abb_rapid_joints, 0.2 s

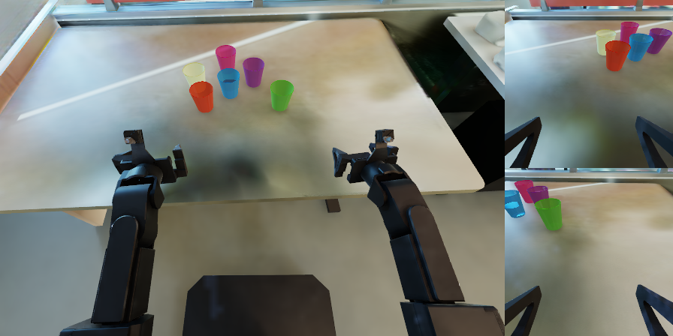R joints 5 11 -2 -97 -11 9 25, 553 -241 117, 91 13 -39, 14 -99 0, 99. L joints -8 -4 3 105 4 5 -30, 533 257 145, 92 10 -38, 11 -99 -1, 99. Torso joints 40. Base. Camera 219 26 602, 50 0 -87, -1 -100 0
T_ROB_R: MoveAbsJ [5.1,10.8,-2.0,-96.8,-11.1,8.7,24.7], vmax, fine, tool0;
T_ROB_R: g_MoveTo 98.9;
T_ROB_L: MoveAbsJ [-7.9,-4.3,2.5,105.2,3.6,4.8,-29.8], vmax, fine, tool0;
T_ROB_L: g_MoveTo 98.7;
Set_torso [40.0];
Set_base [0.0,0.0,0.0];

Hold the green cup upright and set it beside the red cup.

Set_base [8.9,-3.6,0.0];
